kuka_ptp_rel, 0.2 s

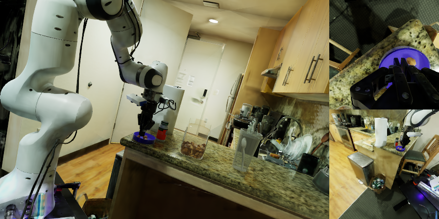R joints 43 -8 -31 -137 -5 130 24, 466 101 41, 0 0 -100, 16 99 0, 9. Camera -205 -668 351, 70 69 -16, 71 -66 26

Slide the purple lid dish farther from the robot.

PTP_REL {A1 0.07, A2 0.63, A3 -0.20, A4 -0.39, A5 0.29, A6 0.93, A7 -0.31}
GRIP(8.8)
